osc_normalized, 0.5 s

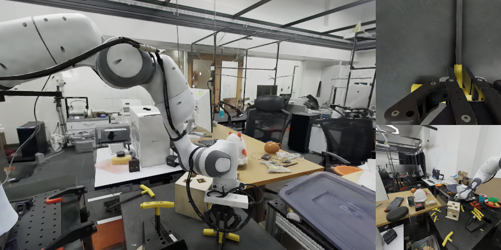R 596 -165 17, -22 -18 -96, -65 76 1, 18. Camera 183 -544 547, 57 80 -21, 82 -58 0

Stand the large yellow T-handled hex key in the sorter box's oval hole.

[-0.002, 0.003, 0.143, 0.007, -0.001, 0.000, 0.99]
